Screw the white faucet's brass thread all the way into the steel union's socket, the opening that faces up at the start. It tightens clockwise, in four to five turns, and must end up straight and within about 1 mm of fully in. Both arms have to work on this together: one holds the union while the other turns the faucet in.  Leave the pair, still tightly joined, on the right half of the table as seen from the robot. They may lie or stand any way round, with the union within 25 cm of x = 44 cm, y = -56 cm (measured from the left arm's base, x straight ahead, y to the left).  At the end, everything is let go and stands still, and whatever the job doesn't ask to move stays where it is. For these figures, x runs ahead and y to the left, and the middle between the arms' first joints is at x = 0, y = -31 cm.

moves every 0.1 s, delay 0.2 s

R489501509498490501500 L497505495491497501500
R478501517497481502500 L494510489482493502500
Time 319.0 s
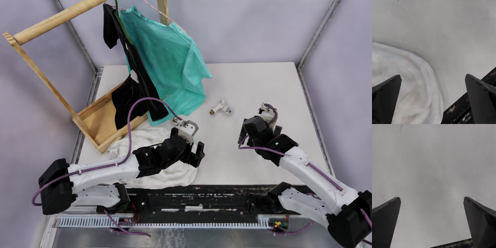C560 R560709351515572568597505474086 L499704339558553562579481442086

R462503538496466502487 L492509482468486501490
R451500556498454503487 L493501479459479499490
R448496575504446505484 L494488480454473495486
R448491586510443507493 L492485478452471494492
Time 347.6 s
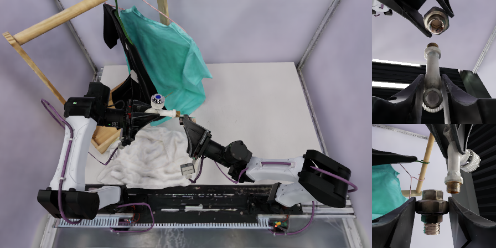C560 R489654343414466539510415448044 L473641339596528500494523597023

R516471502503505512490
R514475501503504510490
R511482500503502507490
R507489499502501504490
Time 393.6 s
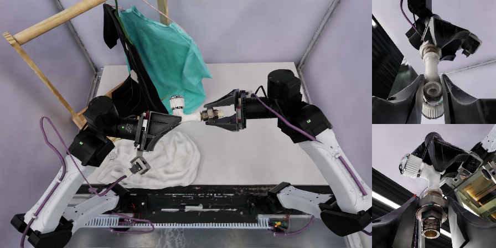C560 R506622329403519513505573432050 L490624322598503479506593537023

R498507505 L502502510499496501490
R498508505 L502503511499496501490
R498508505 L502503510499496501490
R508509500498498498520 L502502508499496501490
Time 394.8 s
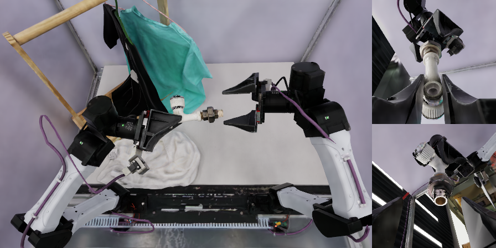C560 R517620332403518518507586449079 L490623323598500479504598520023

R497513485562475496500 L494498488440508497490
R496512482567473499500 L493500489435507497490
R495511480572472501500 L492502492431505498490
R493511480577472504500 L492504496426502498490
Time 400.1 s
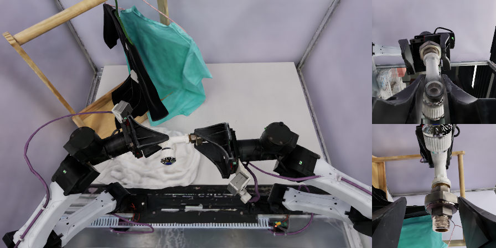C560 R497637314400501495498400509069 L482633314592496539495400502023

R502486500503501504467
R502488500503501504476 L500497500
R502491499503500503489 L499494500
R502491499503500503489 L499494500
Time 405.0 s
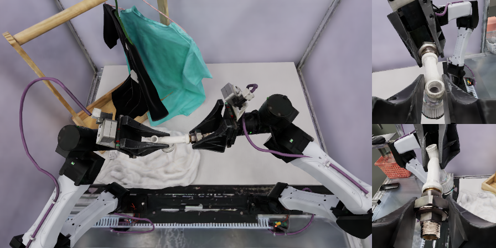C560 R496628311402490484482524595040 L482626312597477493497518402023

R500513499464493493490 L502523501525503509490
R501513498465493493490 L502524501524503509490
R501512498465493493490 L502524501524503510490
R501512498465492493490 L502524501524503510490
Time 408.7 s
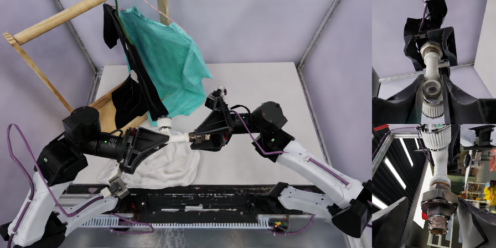C560 R498626313403478486480597486072 L482626310597517483483598505023

R529510500522503501500
R515512501541506502500
R505513501560508502500 L501501500501501500490
R503511504573510503500
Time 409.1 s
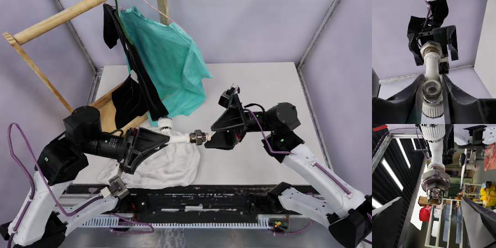C560 R507628315403480487481598494079 L482626309597517482483598505023

R505507505578510504500
R506507505579510504500 L500501501501500500490
R507507505578510504500
R508506505579509504500 L500501501501500501490
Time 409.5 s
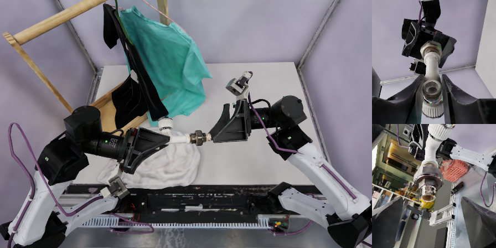C560 R508630314402486484479581555079 L482626309597517481484598506023

R508503506581510505500
R507502506582510505500 L500502500501499501490
R506501502570508506500
R504498497559507506500 L498499499
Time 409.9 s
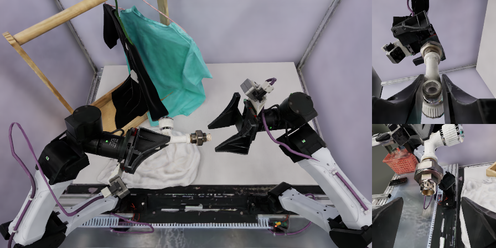C560 R510632314401493484483522596079 L483626310597518481483598507023

R503499499539505504500 L498499500
R501500502522504502500
R500503507510504500500
R499504507503504499500
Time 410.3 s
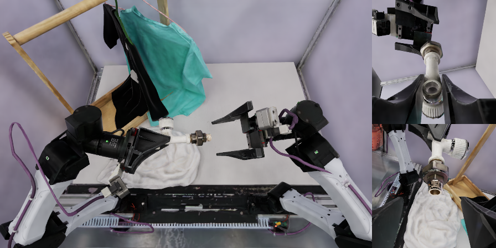C560 R512631312401495484487466593079 L482626310597518481483598508023

R499504506500503499500
R499504505499503499500
R499503504
R499503503
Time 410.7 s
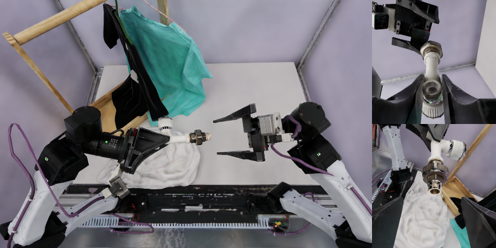C560 R512631313401496486489459591079 L482626310597518483483598508023

R499502501
hold
hold
hold
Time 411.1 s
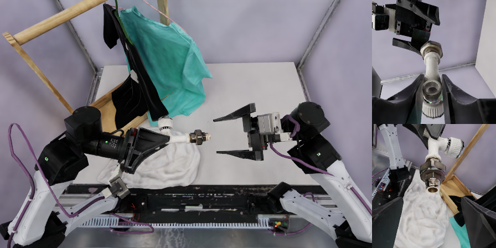C560 R512631314401496488491460591079 L482627310597518483483598508023

hold
R494499503501502501500
R488498506502504502500
R479498506503504503500
R474497507504505504500
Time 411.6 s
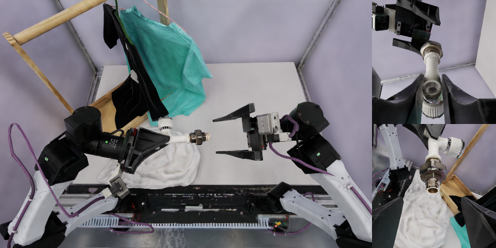C560 R511631313401496488491460591079 L482627310597518483483598508023

R471495506504505504495
R471495504504504503495
R475493503503503503491
R480489501503502503495
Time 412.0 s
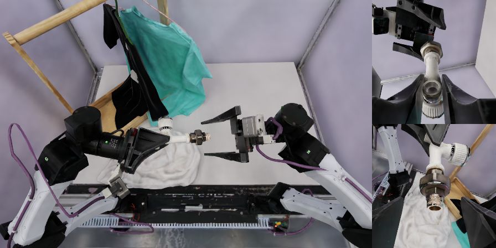C560 R503633313401496488490461591077 L482627310597518483483598508023

R490484500504502505486
R497481499505501505489
R504478497506500507460
R504479497505500507467
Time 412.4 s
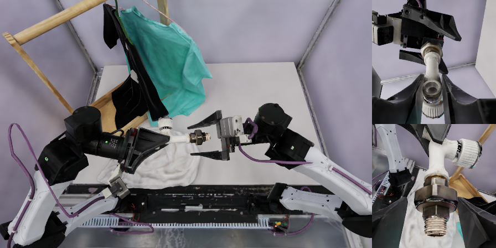C560 R495637314401500488489464593064 L482627310597518483483598508023

R504481497505500506477
R504482496504499506489
R504482495504499506489
R504482495504499506489
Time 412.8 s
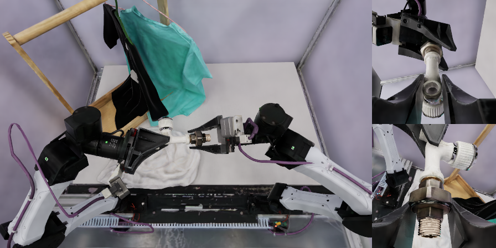C560 R495636314401500489490463592040 L482627309597518482483598508023

R504483496504499505490
R504483496504499505490
R504484496504499505490
R504485497504499505490
R504488497503499504490 L500502501
R504490497502499503490 L500504501
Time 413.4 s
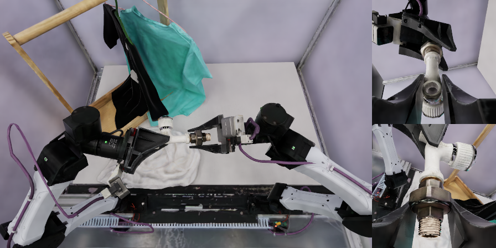C560 R495635314401498489491461592040 L482625309597518482484598509023

R503492496502499502490 L500505501
R503494496 L500506501
R503495496 L500507501
R503496497 L500507502498500502490
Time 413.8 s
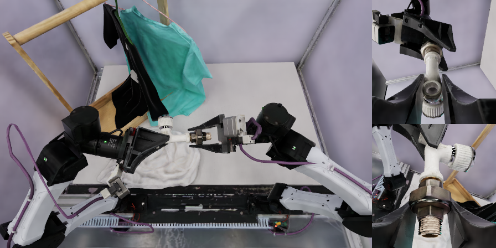C560 R495633314401497489492460591039 L482624309597517482485598511023

R503496497 L500507502498500502490
R503497495495498500490 L500507501498500502490
R502498494490497499490 L500508501498500503490
R502498492484496499490 L499508501498499503490
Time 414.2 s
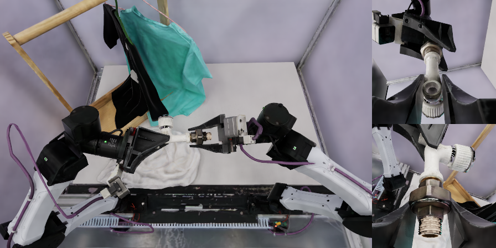C560 R495633314401496489492460591039 L482624309597516481486598511023

R502499491479495498490 L499508502498499503490
R500500500500500500490 L500500500500500500490
R500500500500500500490 L500500500
hold
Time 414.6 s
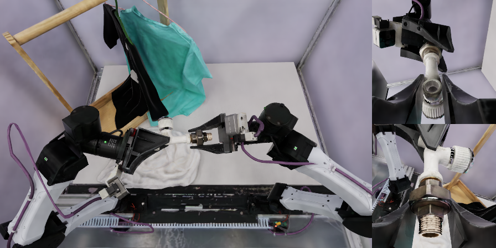C560 R495632312401495488490465593039 L482624308596516479486598511023

hold
L500500502
R500501501500500500521 L500500502
R500500501500500500521 L500500502
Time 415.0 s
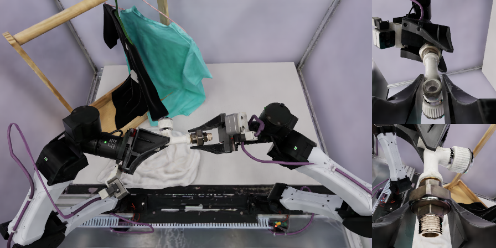C560 R495632312401495488490465593039 L483624308596516479486598511023

R500501501500500500518
R496512505497501496500 L501497500
R491524509495502493500 L502495498501503498490
R491525509494502492500 L502495498501503498490
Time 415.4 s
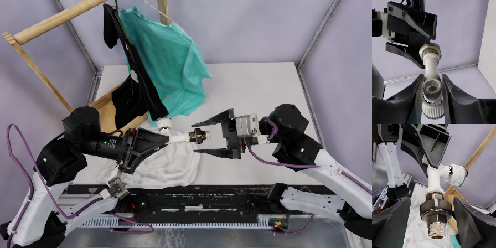C560 R498626310402489485491459591059 L482625309597518482484598510023

R493522508495502493500 L502495498501503498490
R496517506495502494500 L502495497501503498490
R499510503496502495500 L502495497501503498490
R503501500498501497500 L502496498501502498490
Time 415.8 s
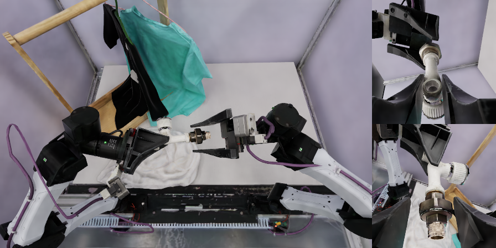C560 R497628311401492486490461592059 L482625309597518482484598509023

R507491496 L501496499
R508485495 L500498500
R509480494
R508482495502501503500
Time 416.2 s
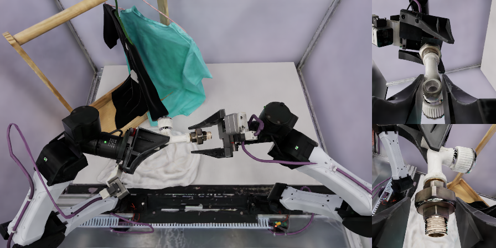C560 R496632312401497487489466593059 L482624308597516480486598511023

R506486496
R505488497
R505487497502500503500
R505487496502500503500
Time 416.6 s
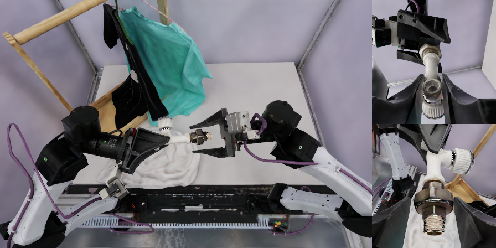C560 R496630311401497487489466594059 L482624308597516479486598511023

R505487496502500503500
R505488496502500503500
R504491497
R502495498
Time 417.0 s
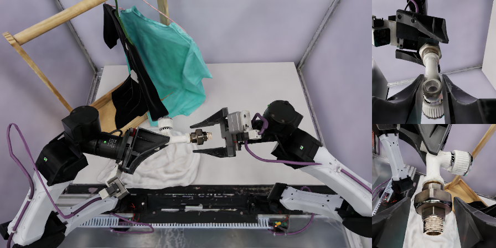C560 R497629311401497487489466593059 L482624308597516479486598511023

hold
hold
R499501501
R499501502
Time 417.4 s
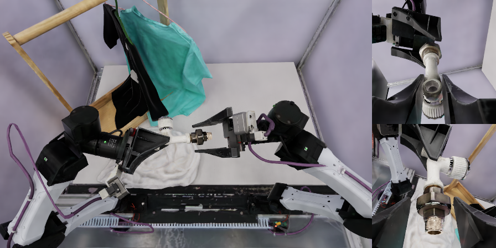C560 R498627310401495487490464593059 L482624308597516480486598511023

R499501502
R499501501
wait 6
R500500500500500500468
R500500500500500500468
R500500500500500500477
R500500499500499500488
R500500499500499500488
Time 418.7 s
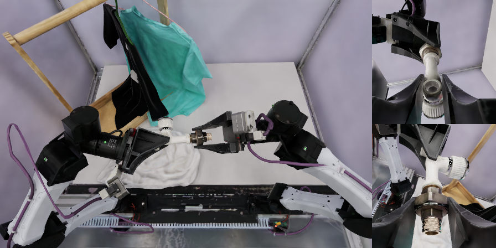C560 R498627311401495488490464593041 L482624308597516479486598511023

R500500499500499500488
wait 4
L500500501500500500534
L500500500500500500534
L500501500500500500528
R501495500 L501502499
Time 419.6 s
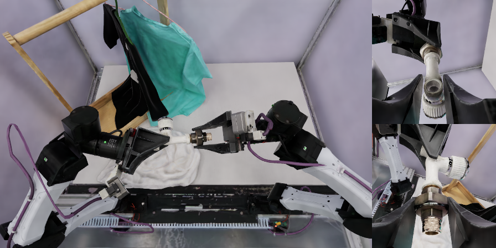C560 R498628311401496487490465593041 L482624308597515480487598511040

R502493499502501503490 L501504499
R502493499502501503490 L501504500
R502493499502501503490 L501504501
R506494497501499502490 L498504498494501502500
R510495496501498502490 L496503494489503501500
R518497496501497501490 L491502492482503500500
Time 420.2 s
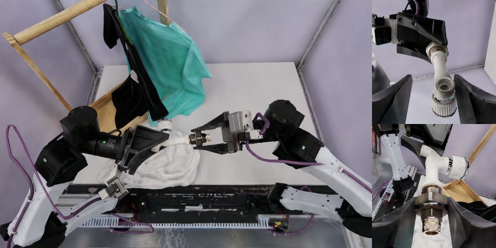C560 R497629311401497487489466593041 L482623308597515480488598512056

R524500495500496501490 L487501489477504500500
R528503495499496500490 L487500491480502499500
R528507495498495499490 L489501493484501500500
R523513503498496498490 L493500492489502500500
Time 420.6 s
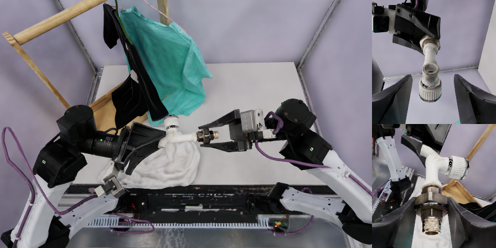C560 R503626311401494488491463592041 L480623310598512481488599502056

R518517512499498498490 L496501492492503500500
R510530532498502497490 L498500491494504500500
R505538546498505497490 L498500491495504500500
R503547557497507496490 L498500492495503500500
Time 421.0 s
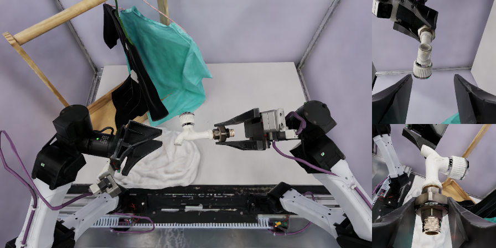C560 R512626313401493489492460591041 L478623310598510482489599494056

R503553564495509496490 L498501493495502501500
R505556564495509496490 L499500494496502501500
R509556562496509497490 L499499495
R512555558497509497490 L499498496
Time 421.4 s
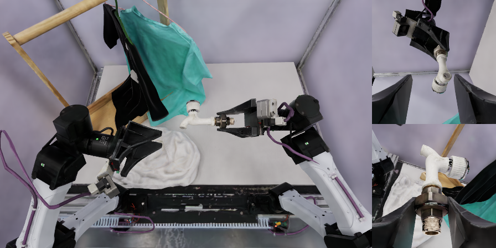C560 R515638331400495499501462593041 L478624309597509480489599492056

R516553556499509497490 L500498498
R518553553500509497490
R520556552499509497490
R523560550498510498490 L500499502
